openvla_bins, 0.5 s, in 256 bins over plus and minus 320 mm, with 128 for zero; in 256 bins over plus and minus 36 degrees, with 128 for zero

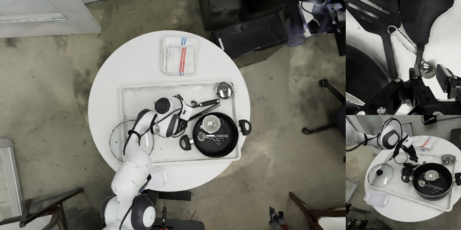R 68 -41 1445, 32 -1 95, -31 -95 10, 28. Camera 1526, 0 -4 -100

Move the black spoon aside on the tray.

128 128 128 128 128 128 79
